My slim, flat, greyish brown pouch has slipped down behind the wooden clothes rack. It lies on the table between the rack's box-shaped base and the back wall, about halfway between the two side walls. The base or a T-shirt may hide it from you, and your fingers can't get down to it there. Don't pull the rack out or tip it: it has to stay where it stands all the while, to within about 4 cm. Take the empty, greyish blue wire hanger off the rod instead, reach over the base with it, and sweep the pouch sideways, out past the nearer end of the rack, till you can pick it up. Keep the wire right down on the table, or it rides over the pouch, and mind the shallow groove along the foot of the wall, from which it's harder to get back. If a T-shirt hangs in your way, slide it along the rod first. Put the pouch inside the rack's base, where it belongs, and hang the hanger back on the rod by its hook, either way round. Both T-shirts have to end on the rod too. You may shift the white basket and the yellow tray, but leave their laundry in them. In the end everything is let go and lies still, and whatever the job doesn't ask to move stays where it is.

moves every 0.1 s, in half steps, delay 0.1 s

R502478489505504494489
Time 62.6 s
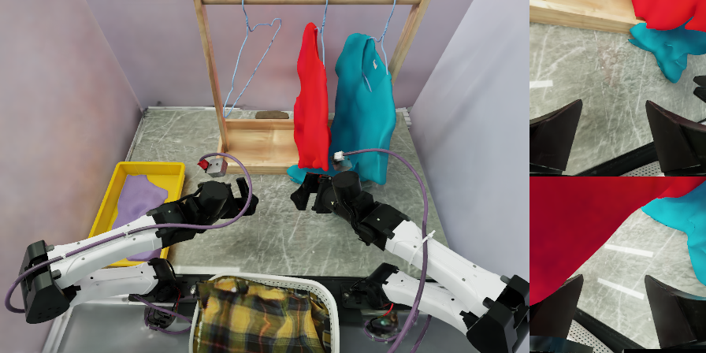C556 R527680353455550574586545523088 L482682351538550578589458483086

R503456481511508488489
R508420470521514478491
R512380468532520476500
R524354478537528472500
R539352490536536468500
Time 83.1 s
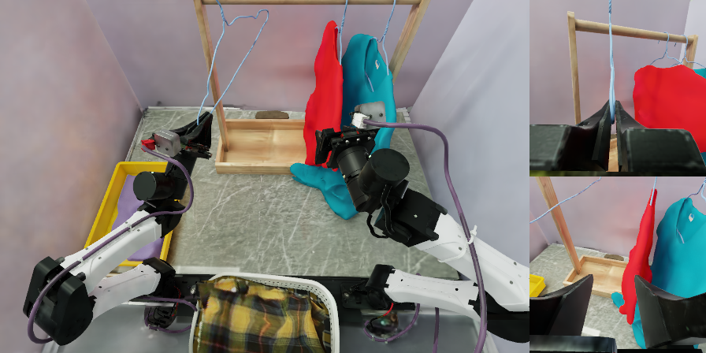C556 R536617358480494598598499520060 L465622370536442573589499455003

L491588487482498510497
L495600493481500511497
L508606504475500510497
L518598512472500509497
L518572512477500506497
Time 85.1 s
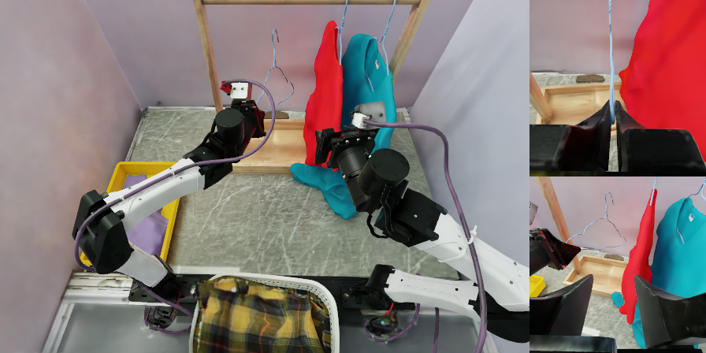C556 R536617358480494598598499520060 L499641400529508595593475474003

L537534557463486499497
L530528554467486498497
L525530553469484497497
L515534543470486499497
L513526540474486498497
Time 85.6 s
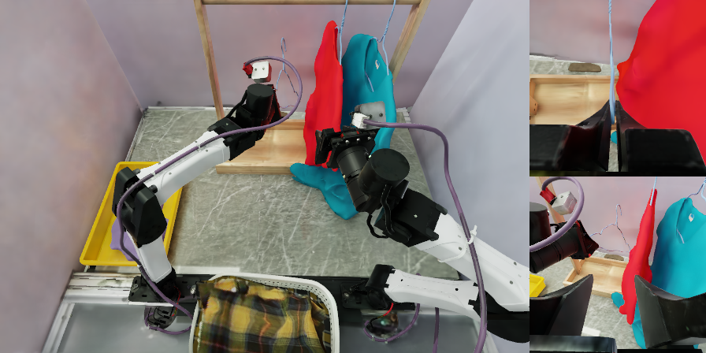C556 R536617358480494598598499520060 L508645410524525594595472484003

L506520537477486499497
L493518525483488500497
L489514522486488500497
L485512520488488501497
L488504525492488499497
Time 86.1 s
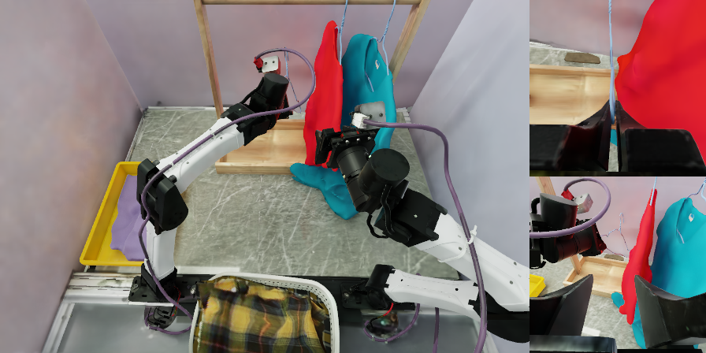C556 R536617358480494598598499520060 L512648414521535591595471489003

L488506528492488499497
L487508526492488499497
L487506526492488499497
L484506523492488499497
L483502517494490499497
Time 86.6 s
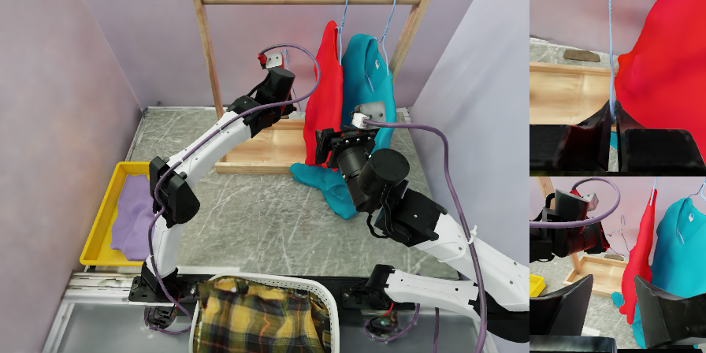C556 R536617358480494598598499520060 L514649417519539590595471493003

L479502515496490498497
L476500512499492498497
L478496513500492497497
L480494514500492497497
L480496514500492497497
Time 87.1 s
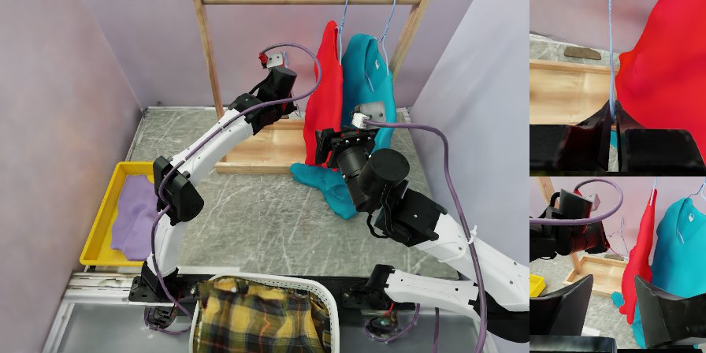C556 R536617358480494598598499520060 L514650418518540590596471494003

L484496511500492497497
L489494508502494499497
L495494503
hold
hold
